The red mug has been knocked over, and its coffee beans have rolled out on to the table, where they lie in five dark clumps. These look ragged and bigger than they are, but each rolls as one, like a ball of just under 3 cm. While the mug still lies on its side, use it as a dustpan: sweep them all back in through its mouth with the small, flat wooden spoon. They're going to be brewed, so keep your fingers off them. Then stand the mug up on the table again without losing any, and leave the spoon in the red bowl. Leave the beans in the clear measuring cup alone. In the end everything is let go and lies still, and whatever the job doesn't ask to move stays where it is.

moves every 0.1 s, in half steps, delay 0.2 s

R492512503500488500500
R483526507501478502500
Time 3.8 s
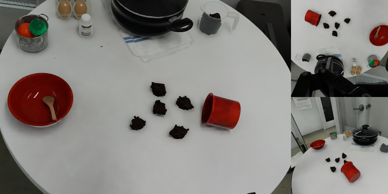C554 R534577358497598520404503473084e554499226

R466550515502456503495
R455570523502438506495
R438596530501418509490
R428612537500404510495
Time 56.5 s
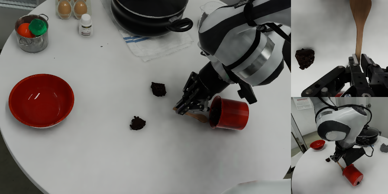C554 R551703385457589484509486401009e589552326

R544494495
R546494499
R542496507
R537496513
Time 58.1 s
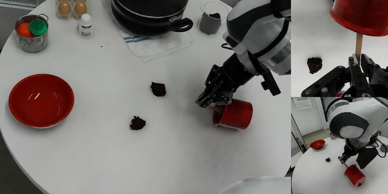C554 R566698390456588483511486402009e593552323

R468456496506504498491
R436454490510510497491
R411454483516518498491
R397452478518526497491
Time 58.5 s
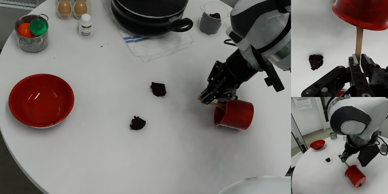C554 R564694391456589485512489401009e593549322

R414468481510548490491
R436484487503568483491
R454502494494590478491
R458514501490602473491
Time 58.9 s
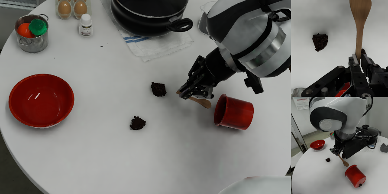C554 R548691391456590499494496400009e589544322

R462520505488610469491
R461520508486614468491
R463516514485616469491
R466512518486616471491
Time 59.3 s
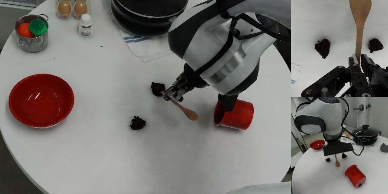C554 R539697391469594512445492417009e574542328

R469510525482616476491
R469510532481618481491
R468510538482618486491
R465514540482618489491
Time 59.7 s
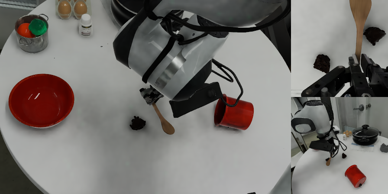C554 R531702391488599512408494460009e545543332

R468518538483608490491
R474526536486598491491
R486532532489578491491
R497534530492562493491
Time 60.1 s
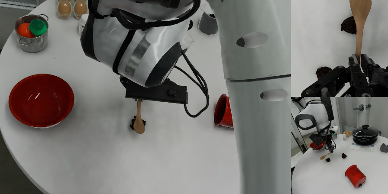C554 R523703393497600503401496513009e520546329

R507526527496542495491
R510516525500528497491
R511506522503518498491
R509500519504512499491
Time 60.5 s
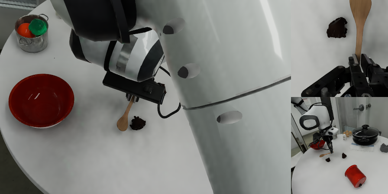C554 R522707394500600499406500534009e511551327

R506498515504510499491
R505496514504510499491
R504498512502508499491
R503500508
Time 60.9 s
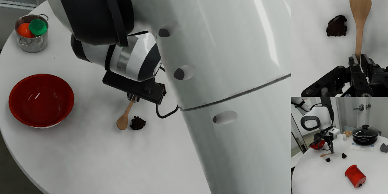C554 R522707396500600500407500537009e511552327

hold
hold
hold
hold
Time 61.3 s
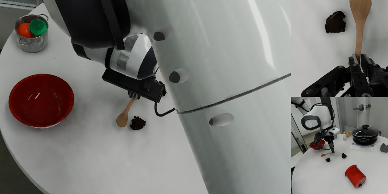C554 R523707397501600500408500539009e510553327

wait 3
R498518497500496500491
R496536495
R495546494500488500491
R495550494501484502491
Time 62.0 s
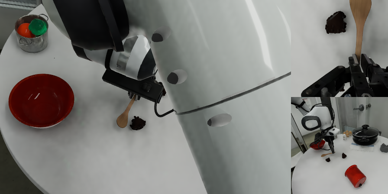C554 R523708396501600500408501539009e510554327

R500534497503470500491
R506516501504458502491
R512502503504450502492
R516496505504446502492
